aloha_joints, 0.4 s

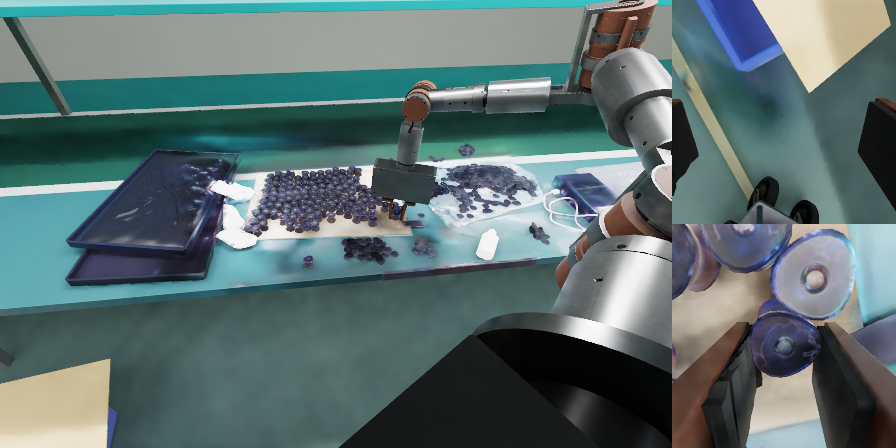R joints 6 22 -17 -88 94 78 82, 558 -548 28, 0 0 -100, -78 -63 0, 21. L joints -113 -107 73 -119 24 121 -25, 563 459 -35, 24 2 -97, 64 -76 15, 72. Torso joints 348. Base. Head -35 43. Camera 138 -45 582, 59 -43 -68, -58 -81 0
[-1.975, -1.863, 1.272, -2.085, 0.424, 2.111, -0.435, 1.00, 0.102, 0.383, -0.294, -1.533, 1.646, 1.357, 1.435, 0.30, 0.348, 0.000, 0.000, 0.000, -0.619, 0.750]

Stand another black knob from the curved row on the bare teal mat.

[-1.975, -1.863, 1.272, -2.085, 0.424, 2.111, -0.435, 1.00, 0.153, 0.374, -0.283, -1.539, 1.656, 1.420, 1.433, 0.20, 0.348, 0.000, 0.000, 0.000, -0.616, 0.750]
